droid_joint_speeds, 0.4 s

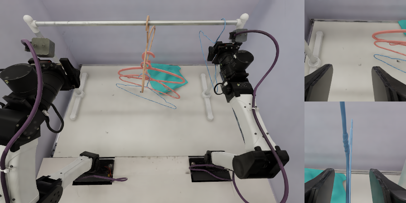R joints 0 74 75 3 -1 1, 436 -293 424, 100 3 8, 3 -100 0, 41. L joints -13 58 102 -54 -13 -2, 251 291 473, 98 1 -19, 1 -100 0, 44. Camera -105 14 851, 52 -2 -86, -2 -100 2

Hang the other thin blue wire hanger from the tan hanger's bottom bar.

[0.00, 0.00, 0.00, 0.00, 0.01, 0.00, 0.60, 0.00, 0.00, 0.00, 0.00, 0.00, 0.00, 0.49]
